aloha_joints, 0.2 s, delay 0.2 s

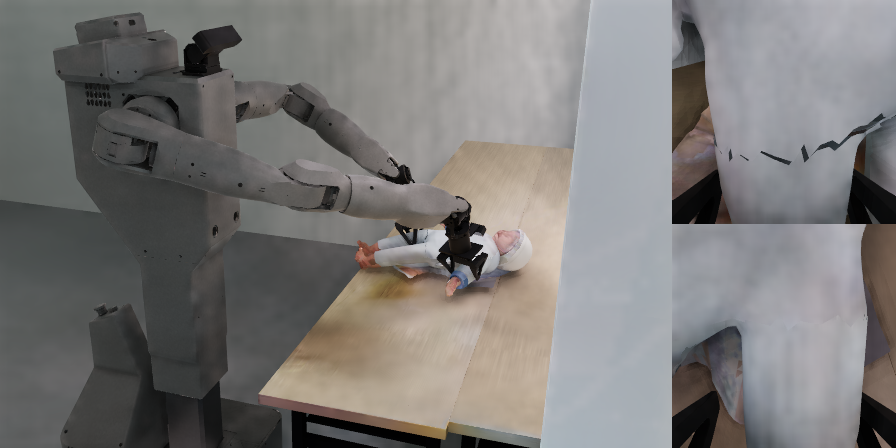R joints -72 17 91 19 -37 -44 43, 723 277 48, 13 32 -94, 93 -36 0, 78. L joints 58 80 -83 -99 112 39 -12, 547 424 57, 36 -30 -88, -2 -95 32, 74. Torso joints -360. Base. Head 0 52. Camera 1010 -1623 881, -31 89 -34, 94 33 0
[1.006, 1.392, -1.453, -1.720, 1.963, 0.681, -0.208, 0.82, -1.253, 0.303, 1.582, 0.338, -0.652, -0.772, 0.751, 0.87, -0.360, 0.000, 0.000, 0.000, 0.000, 0.907]

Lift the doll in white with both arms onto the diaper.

[1.014, 1.427, -1.448, -1.771, 1.974, 0.714, -0.210, 0.84, -1.257, 0.241, 1.563, 0.483, -0.665, -0.847, 0.710, 0.89, -0.360, 0.000, 0.000, 0.000, 0.000, 0.907]
